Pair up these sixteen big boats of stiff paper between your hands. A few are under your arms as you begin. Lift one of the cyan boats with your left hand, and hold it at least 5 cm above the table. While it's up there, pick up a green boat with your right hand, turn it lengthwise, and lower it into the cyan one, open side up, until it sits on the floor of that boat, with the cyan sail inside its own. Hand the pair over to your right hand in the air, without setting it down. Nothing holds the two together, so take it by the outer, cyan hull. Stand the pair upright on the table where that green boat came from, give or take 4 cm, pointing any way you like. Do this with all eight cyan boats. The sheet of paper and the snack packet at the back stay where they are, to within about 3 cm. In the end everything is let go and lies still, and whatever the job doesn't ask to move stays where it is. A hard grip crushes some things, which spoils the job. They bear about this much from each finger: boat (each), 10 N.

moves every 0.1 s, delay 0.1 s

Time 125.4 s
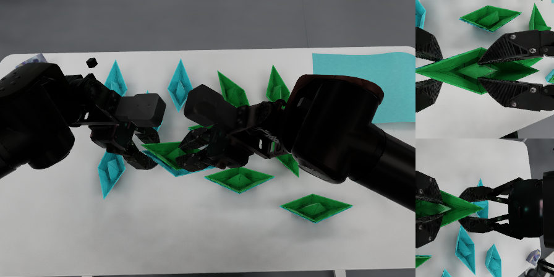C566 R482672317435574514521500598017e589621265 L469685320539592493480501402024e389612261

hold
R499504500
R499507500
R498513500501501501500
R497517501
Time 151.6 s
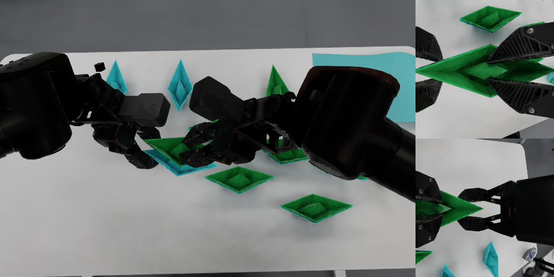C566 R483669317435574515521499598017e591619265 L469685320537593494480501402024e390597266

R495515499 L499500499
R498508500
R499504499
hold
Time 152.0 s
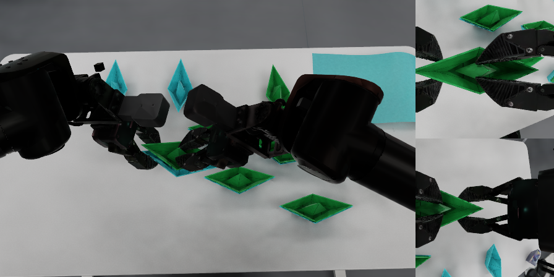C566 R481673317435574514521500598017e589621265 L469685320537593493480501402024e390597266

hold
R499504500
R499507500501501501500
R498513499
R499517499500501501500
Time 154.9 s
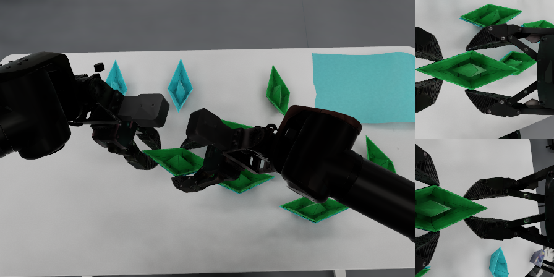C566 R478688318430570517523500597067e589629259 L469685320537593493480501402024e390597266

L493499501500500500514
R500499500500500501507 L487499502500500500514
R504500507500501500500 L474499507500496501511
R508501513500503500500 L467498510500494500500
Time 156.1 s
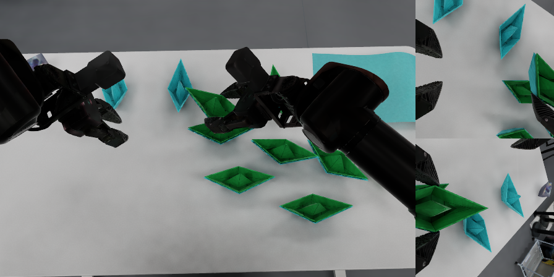C566 R500689356440571537552500585067e584626265 L449684338533592520548502412037e386601262

R526517549500511500500e474502510 L487501523500469499500
R520529537500509500500e472506507 L487502523499469499500
R510542516498505500500 L488502523500469498500
R507546506 L487502523500469498500
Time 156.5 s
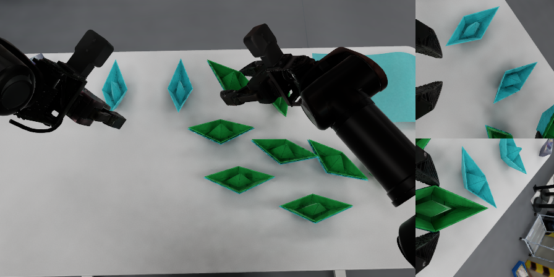C566 R509696374446571546564499577067e574626269 L443685348521592533582502442037e392609264

R503538499 L487503521499469498500
R503530497 L487503521500469498500
R501516498 L489504518500474498500e512511504
R501510498 L491505514500479499500e510507504
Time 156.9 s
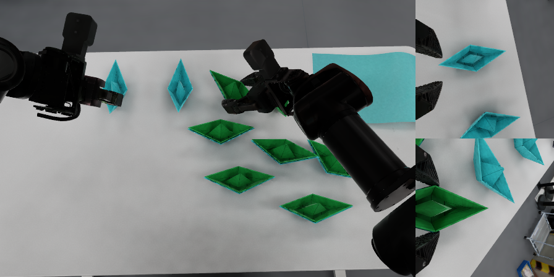C566 R510709375447572545565499576067e567628270 L437685359505591540599501487037e399617267

R501505499500501500514 L494511509500487500500
R501503499500501500512 L499519504499493499500
R501502499500500500509 L498522500499497500500
R502501500 L500520498
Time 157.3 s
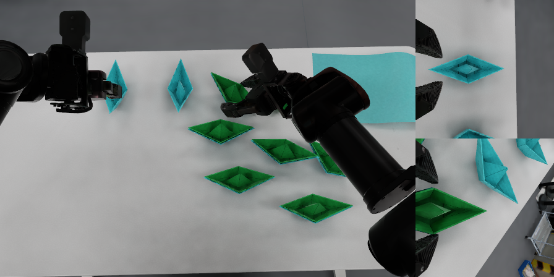C566 R510710375447572546565499576078e566629270 L435690362499591541600500501037e402619267

R502501500 L501513498
L501505498
L501502499
hold
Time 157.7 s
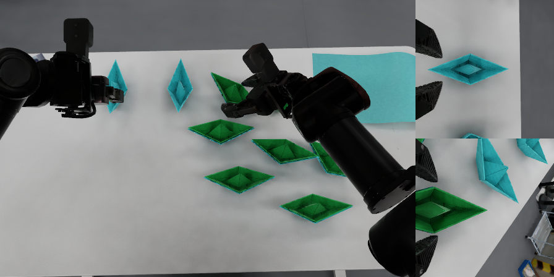C566 R511710375447572546565499576078e567628270 L435693362499591541600501501037e403620267

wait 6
R500493500 L500505501
R500485500 L500510503
R501464501500501500495 L499522505500499500500
R503448502501503500495 L498530506
R514445504502510501495 L498530502499499500495
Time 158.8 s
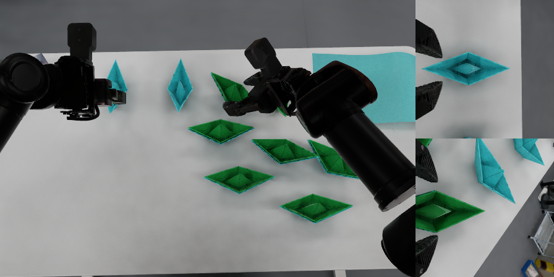C566 R512700374449573546567500574076e573628268 L435701364499591541600500501037e405622268

R523456501501517500495 L499524501499499500495
R537476498500524500495 L499514500499499500495
R542489496500529501495 L499508499499500500495
R547499493498531500495 L499503500500500500495
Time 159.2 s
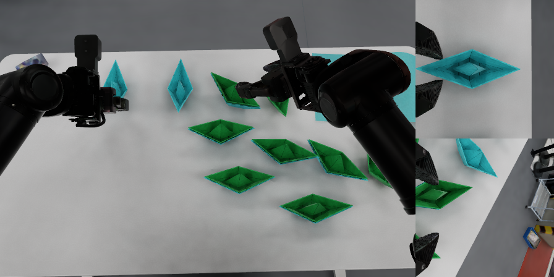C566 R527688374469573561588498547070e580630263 L435708364499592540600500502032e407623269

R542500493498529501495 L499500500500500501495
R529499495499521502495 L500499501500500500495
R520502496499515502495e487517488 L501499500500500500495
R509507498500508501495e491511493 L499499500500500500495
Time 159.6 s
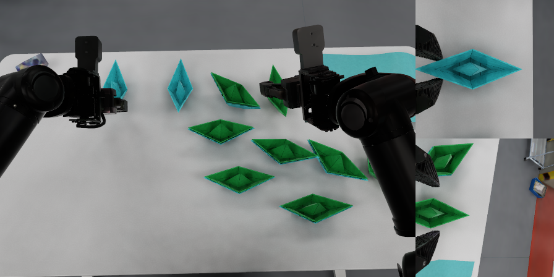C566 R542689371491574566599499515065e578638257 L435708364499592540600501502026e408623269

R500513499500502501495 L500499501500500500495
R500510499500500500495 L499499500500500500495
R500504499499500500495 L499499500500500500495
R499500500500500500495 L499494500500500500495
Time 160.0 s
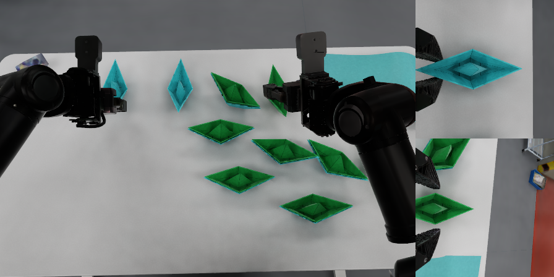C566 R542692371491574566599500513059e577641255 L435708364499592540600500502022e407623269

R499498500500500500495 L500489500500500500495
R498498501500500500495 L500473502501500500508
R498498501500500500495 L501462502
R499498501501500500495 L500456504
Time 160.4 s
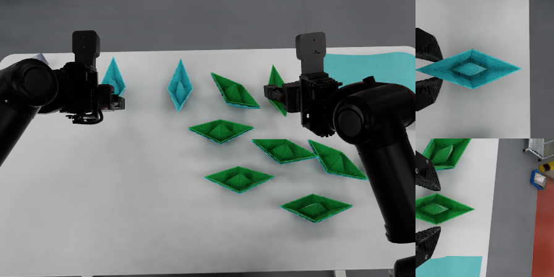C566 R542692371491574566599500513054e577641255 L435701363498592540600501502022e406621269

R500499500500500500495 L501456503
R501500500500500500495 L500467503
R501500500500500500495 L500479503
R501499501500500500495 L500491501e502502500
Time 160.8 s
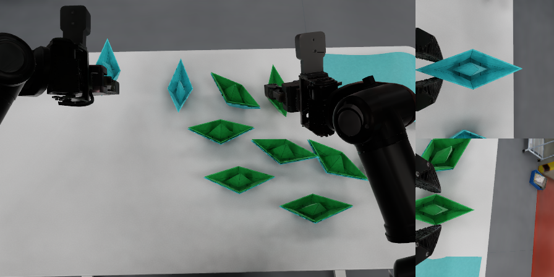C566 R542692371491574566599500513049e577641255 L435687364499592540600501502022e404618269

R500500500 L500496501e503503500
L502501500
hold
hold
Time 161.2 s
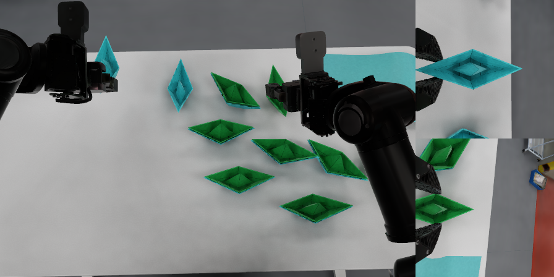C566 R542692371491574566599500513045e577641255 L435685364499591541600501502022e404618270

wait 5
R500505502500500500495 L500500499500500500506
R499511504500500500495
R499522506500501500491
R497530508500501500491
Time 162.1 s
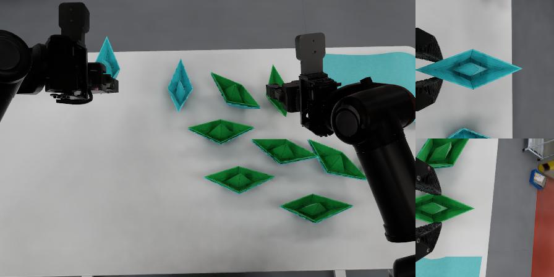C566 R542695373491574567599500513041e576641256 L435685364499591540600500502022e404618269

R498530504499500500491
R498525502499500500491
R500515502500500499491
R498508500500500500491
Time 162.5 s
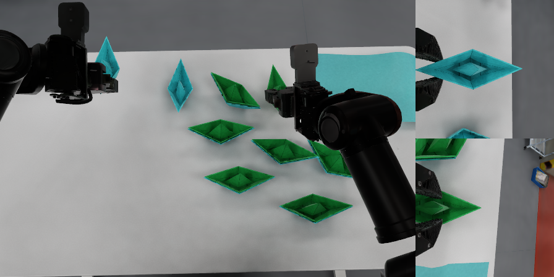C566 R542706374492574566599500512029e574641256 L435685364499591541600500502022e404618269

R499502500500500500491
R499501499500500500491
R499501499500500500491 L502500498500503500500
R499501500500500500492 L504500496500506500500
